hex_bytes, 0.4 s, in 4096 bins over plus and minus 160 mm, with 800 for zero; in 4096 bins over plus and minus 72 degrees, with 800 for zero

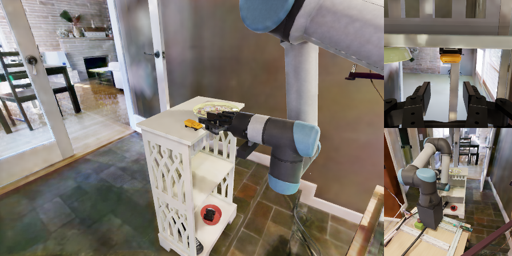R 42 227 562, -75 5 66, -66 4 -75, 38. Camera 278, -2 42 91, 100 4 0

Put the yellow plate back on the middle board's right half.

6A775274579B97C6DA8EC
